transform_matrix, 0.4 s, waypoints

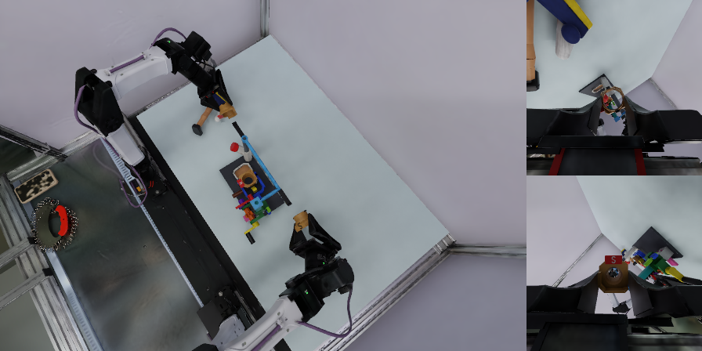R 349 -194 191, 57 60 -56, -72 3 -70, 55. L 380 298 160, 37 -42 -83, 82 -26 51, 44. Camera 217 -169 955, 15 21 -97, 81 -59 0
right matrix: 0.405 -0.718 0.566 0.349 -0.797 0.027 0.603 -0.194 -0.448 -0.696 -0.561 0.191; gripper: 0.055
left matrix: 0.431 0.821 0.374 0.380 0.868 -0.265 -0.419 0.298 -0.245 0.506 -0.827 0.160; gripper: 0.044

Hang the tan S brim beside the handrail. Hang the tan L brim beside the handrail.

right matrix: 0.455 -0.702 0.548 0.342 -0.757 0.020 0.653 -0.163 -0.470 -0.712 -0.522 0.198; gripper: 0.014
left matrix: 0.184 0.931 0.314 0.363 0.865 -0.002 -0.502 0.262 -0.467 0.364 -0.806 0.198; gripper: 0.000
